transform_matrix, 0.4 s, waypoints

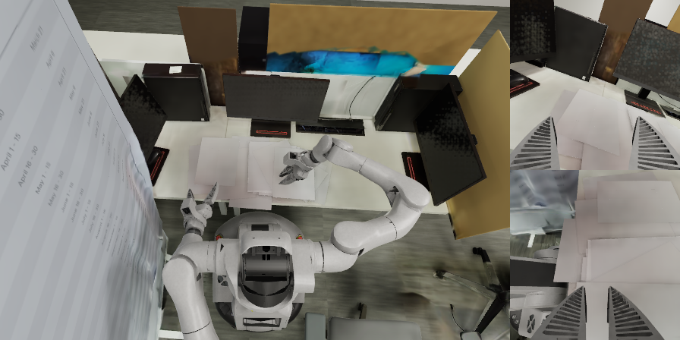R 436 -102 124, 3 47 -88, 100 -7 0, 34. L 362 252 179, 94 -2 -35, 10 -94 32, 119. Camera -174 34 1308, 49 -1 -87, 0 -100 1
right matrix: 0.057 0.998 0.034 0.436 0.881 -0.066 0.468 -0.102 0.469 0.003 -0.883 0.124; gripper: 0.034
left matrix: 0.336 0.101 0.937 0.362 0.332 -0.943 -0.017 0.252 0.882 0.316 -0.350 0.179; gripper: 0.119

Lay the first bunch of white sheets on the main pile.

right matrix: 0.071 0.997 0.028 0.389 0.880 -0.076 0.469 -0.127 0.470 -0.009 -0.883 0.080; gripper: 0.048
